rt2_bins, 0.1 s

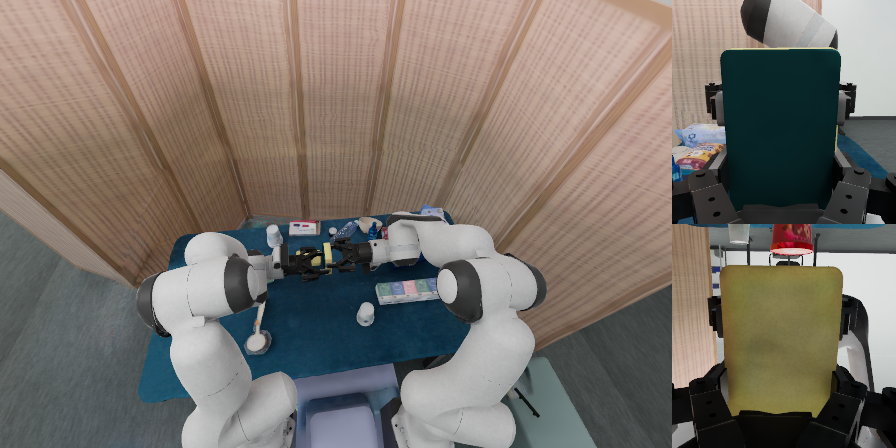R 478 49 271, -10 100 0, -100 -10 0, 64. L 478 56 232, 11 -99 0, -99 -11 0, 64. Camera -81 59 1148, 63 -4 -78, -3 -100 3

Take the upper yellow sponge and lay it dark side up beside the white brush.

0 128 128 127 128 128 130 0 128 128 128 128 127 128 182
